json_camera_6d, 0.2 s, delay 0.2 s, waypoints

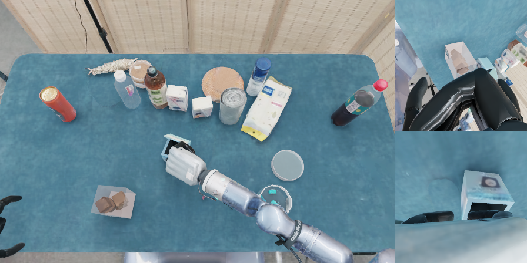R -33 75 772, 6 -3 100, -97 -22 5, 19, tips -9 99 108, -24 118 137, -27 79 86, -39 82 70, -56 79 65. L -414 211 606, 55 -5 83, -1 -100 -5, 99, tips 14 74 134, 26 160 137, 30 80 88, 41 83 68, 58 79 64. Camera 846, 0 -36 -93
{"right": {"position": [-0.033, 0.075, 0.772], "rotation": [-0.218, 0.975, 0.045, -0.974, -0.220, 0.054], "gripper": 0.019, "thumb": [-0.009, 0.099, 0.108], "index": [-0.024, 0.118, 0.137], "middle": [-0.027, 0.079, 0.086], "ring": [-0.039, 0.082, 0.070], "little": [-0.056, 0.079, 0.065]}, "left": {"position": [-0.414, 0.211, 0.606], "rotation": [-0.832, -0.019, 0.555, -0.012, -0.999, -0.052], "gripper": 0.099, "thumb": [0.014, 0.074, 0.134], "index": [0.026, 0.160, 0.137], "middle": [0.030, 0.080, 0.088], "ring": [0.041, 0.083, 0.068], "little": [0.058, 0.079, 0.064]}}

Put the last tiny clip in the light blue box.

{"right": {"position": [0.001, 0.112, 0.772], "rotation": [-0.356, 0.925, -0.131, -0.933, -0.344, 0.107], "gripper": 0.027, "thumb": [-0.009, 0.100, 0.107], "index": [-0.024, 0.118, 0.137], "middle": [-0.027, 0.079, 0.086], "ring": [-0.039, 0.082, 0.070], "little": [-0.056, 0.079, 0.065]}, "left": {"position": [-0.413, 0.210, 0.607], "rotation": [-0.833, -0.020, 0.553, -0.007, -0.999, -0.047], "gripper": 0.101, "thumb": [0.014, 0.075, 0.133], "index": [0.026, 0.160, 0.137], "middle": [0.030, 0.080, 0.088], "ring": [0.041, 0.083, 0.068], "little": [0.058, 0.079, 0.064]}}
